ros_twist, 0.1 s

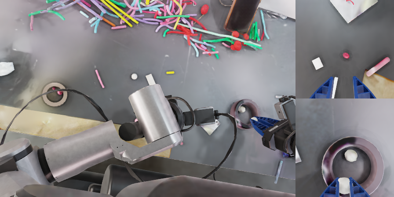R 269 -293 69, 37 28 -88, 59 -81 0, 11. L 223 -47 55, 15 -45 -88, -94 -34 1, 23. Camera 100 233 855, 20 -23 -95, 16 -95 27

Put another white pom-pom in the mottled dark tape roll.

right_twist: {linear: {x: 0.009, y: -0.018, z: -0.015}, angular: {x: 0.00, y: 0.00, z: 0.00}}
right_gripper: {position: 0.010}
left_twist: {linear: {x: -0.005, y: -0.020, z: -0.018}, angular: {x: 0.01, y: 0.02, z: -0.01}}
left_gripper: {position: 0.024}
